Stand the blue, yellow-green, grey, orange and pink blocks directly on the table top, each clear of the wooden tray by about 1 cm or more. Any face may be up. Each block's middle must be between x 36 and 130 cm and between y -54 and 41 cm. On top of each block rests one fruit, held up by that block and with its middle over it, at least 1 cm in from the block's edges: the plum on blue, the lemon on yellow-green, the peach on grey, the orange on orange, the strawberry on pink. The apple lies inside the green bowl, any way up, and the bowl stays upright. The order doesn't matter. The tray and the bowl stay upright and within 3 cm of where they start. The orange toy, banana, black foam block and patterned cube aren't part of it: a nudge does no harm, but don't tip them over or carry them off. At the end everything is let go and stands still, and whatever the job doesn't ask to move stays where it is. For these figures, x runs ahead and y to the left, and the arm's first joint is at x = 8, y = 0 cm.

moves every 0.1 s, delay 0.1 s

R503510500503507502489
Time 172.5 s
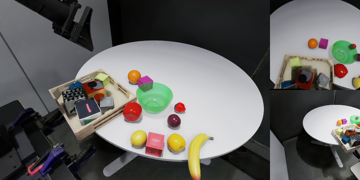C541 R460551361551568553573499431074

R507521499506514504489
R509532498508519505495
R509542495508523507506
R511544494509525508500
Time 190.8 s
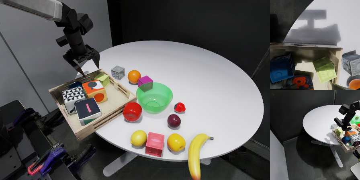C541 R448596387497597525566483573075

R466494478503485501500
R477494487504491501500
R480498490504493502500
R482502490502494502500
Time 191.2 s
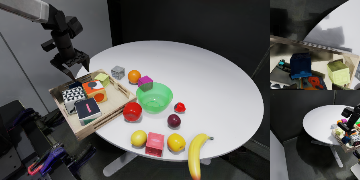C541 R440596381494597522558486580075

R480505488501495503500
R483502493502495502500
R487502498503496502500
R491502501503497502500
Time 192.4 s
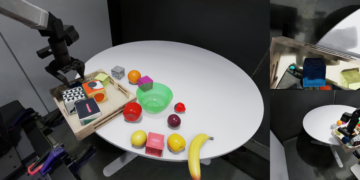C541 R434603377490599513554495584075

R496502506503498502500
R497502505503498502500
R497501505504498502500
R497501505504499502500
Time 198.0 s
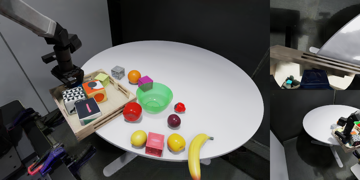C541 R431612379485598509557501582048

R500500500500500500495
R500500499500500500495
R500500499500500500505
R500486500504500499500
R500473500508500498500
R500460500511503497500
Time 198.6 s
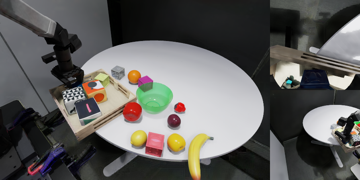C541 R431612379485598510557500582049

R500450500513505496500
R499451504511512497500
R498458503507519500500
R496465509503523502500
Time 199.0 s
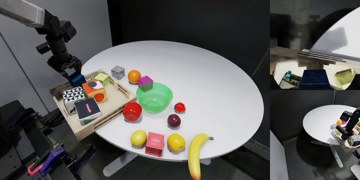C541 R432600382490597523562488577049

R496465515502525503500
R495468522501526504500
R494479522498527506500
R492494518494528508500
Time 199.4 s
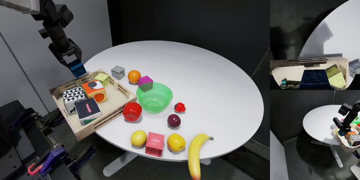C541 R432587394497594535580482557049

R491502513491528509500
R490503512491528509500
R490501514492528508500
R491500515493528507500
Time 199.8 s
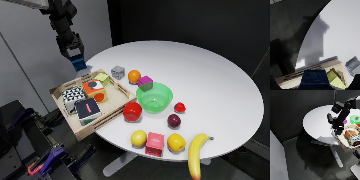C541 R431587403498594533592488538049

R491502515493528507500
R491505515493528508500
R492508514493528508500
R492515514493523507500
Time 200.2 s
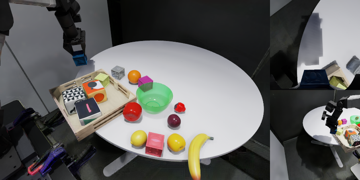C541 R430588416502594533599494510049

R491520515493518506500
R491529510492511504500
R491535506492506503500
R493538497490503503500
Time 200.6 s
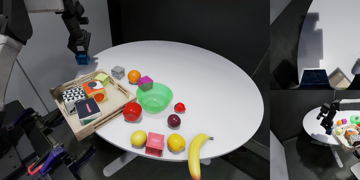C541 R429594424503595532600498497049

R495535494490502503500
R497526493492502502500
R497520491493501502500
R497516490493501501500
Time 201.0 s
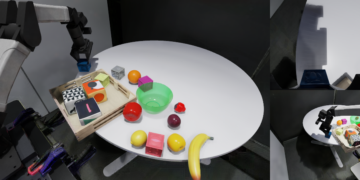C541 R428605424502597526600499495049

R497515490494501501500
R497515490494501501500
R497515490494500502500
R496515490494500502500
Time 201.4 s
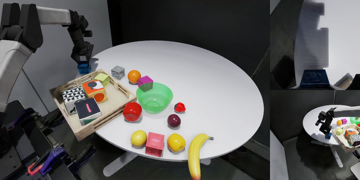C541 R428608424502597524600500495049

R496517489493500502500
R497516490494500502500
R497512491495500501500
R497508492496500501500
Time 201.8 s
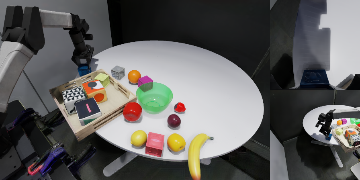C541 R428612423501598521600500495049

R497505493496500501500
R497505493496500501500
R497505493496500501500
R497504493496500501500
R497502494497500501500
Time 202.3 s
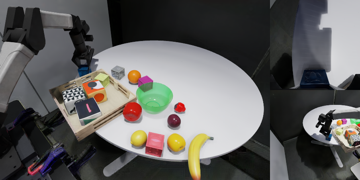C541 R428613422501598520600500495049

R497501494
R498500496
R498500497
R498500497
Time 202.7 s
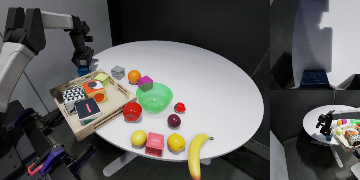C541 R428613422500598518600501495049

hold
hold
hold
hold
R500500499500500500526
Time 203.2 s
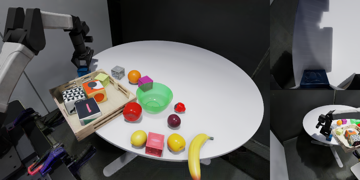C541 R428613421500598517600501495049

R500500499500500500526
R500500499500500500518
hold
hold
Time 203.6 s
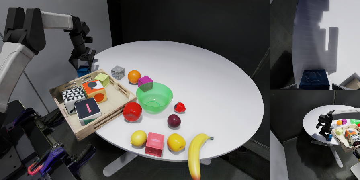C541 R427614421500599517600501495075

R501498502
R501497502
R501483501503500499500
R501470501505500499500
R503457498509502498500
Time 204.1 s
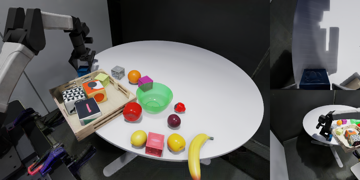C541 R427614419500599515600501495075

R506444498514503498500
R511446501518504497500
R516455508521505496500
R520468510522506496500
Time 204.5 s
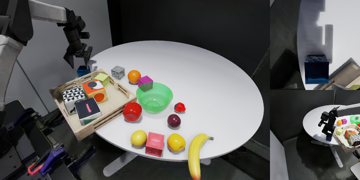C541 R426602414501598522600500494075

R523477508521507496500
R524481506520508496500
R524479508522508496500
R524475510523508495500
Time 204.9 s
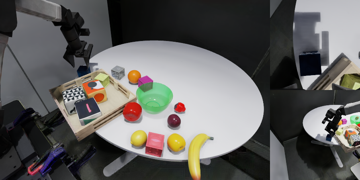C541 R430601409505595532599499487075

R524473511523507495500
R529473507527509494500
R533474501530511493500
R537476494528512493500
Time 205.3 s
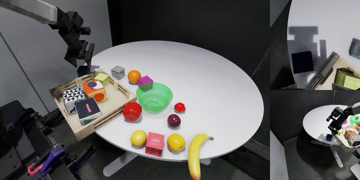C541 R434600406510589544598498481075

R541474496526513493500
R542476498520512494500
R541479493514511495500
R530482498510507496500
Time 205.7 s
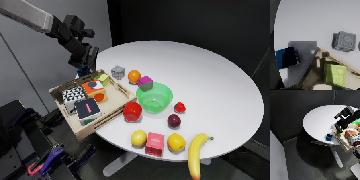C541 R445598398521581555594498466075

R524490493506506498500
R519495491503506500500
R518498488501506500500
R518497489501505500500
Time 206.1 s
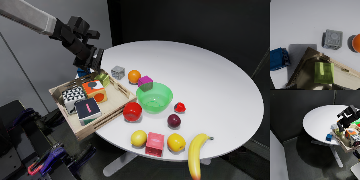C541 R450599395524581554592498461075

R514500494500504501500
R510503498
R508506501499502502500
R507508502498501502500
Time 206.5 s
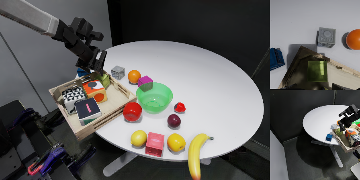C541 R453599393526581553591498458075

R508511502497501502500
R509511503497501502500
R511508505498502502500
R511504505
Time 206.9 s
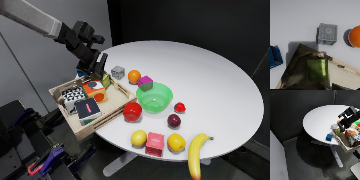C541 R452603392524583550591499458075

R510501505
R508500504
R508500504
R508500503
R508500503
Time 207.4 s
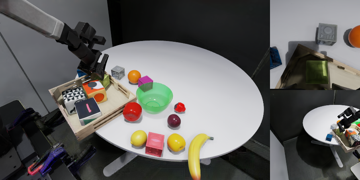C541 R453604393524583550590499457075

R506500502
R503500501
hold
hold
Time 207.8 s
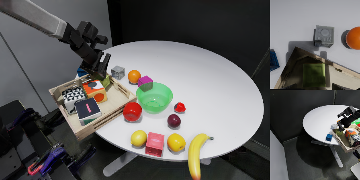C541 R455604393525583550590499456075

hold
hold
hold
hold
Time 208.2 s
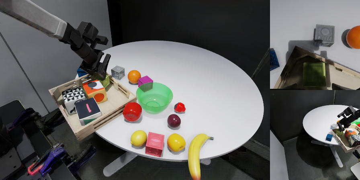C541 R455604393525584549590499456075

R503507506499500501500
R507512511
R507513511499501501500
R505514507498501501500
R504511506
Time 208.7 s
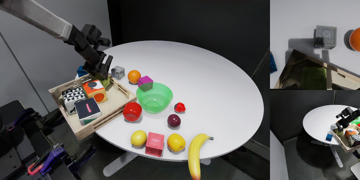C541 R456608396523585548590500456074

R505509508499500500500
R504508506
R503508506
R502506504499500500500
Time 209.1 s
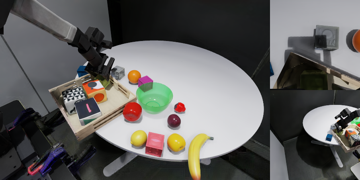C541 R458611398523586546590500456074

R501505501
R499504499499500500500
R498504496
R498504496
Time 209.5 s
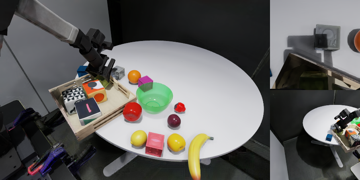C541 R458613398522586545590500456074

R498504496
R498504496
R498504496
R498504496
R498504496
R498504496
R498504496
R498503497
hold
R501499501
R502498502
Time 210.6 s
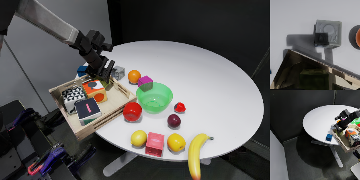C541 R457614397521587544590500456074

R502498502
R502498502
R502498502
R501498502
R501498502
R501499502
hold
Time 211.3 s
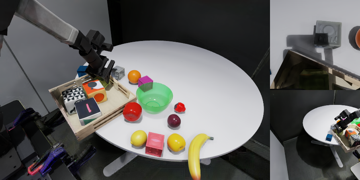C541 R457614397522587545590500456074

hold
R500499501500500500495
R500499501500500500495
R500499501500500500489
R500499500500500500489
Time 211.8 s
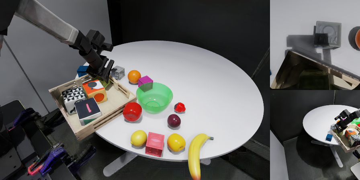C541 R457614397522587545590500456065

R500499500500500500489
R500499501500500500489
R500499501500500500489
R500499500500500500489
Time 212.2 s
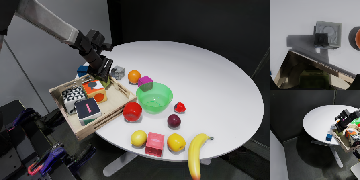C541 R457614397522587545590500456052

R500499500500500500489
R500499500500500500495
R500499500500500500495
R500499500500500500495
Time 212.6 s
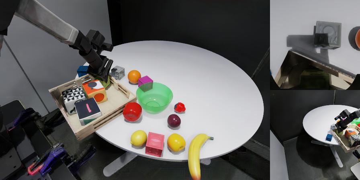C541 R457614397522587545590500456050

R500499500500500500505
R500485500503500499500
R500470500506500497500
R500457501508500496500
R500445501510500494500
R500441505510500495500
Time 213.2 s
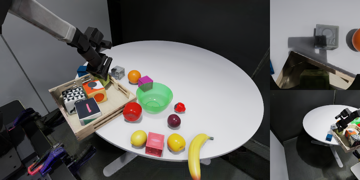C541 R457608397523585548590500456051

R498444507508500495500
R495451514506499497500
R493454521505499498500
R490460530504497498500
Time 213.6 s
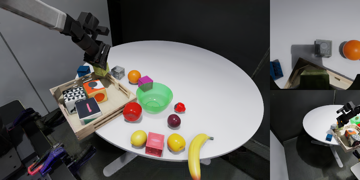C541 R458595401527579555590500456051

R488466534503497499500
R487479535500497500500
R488495534496497502500
R487512531493498503500
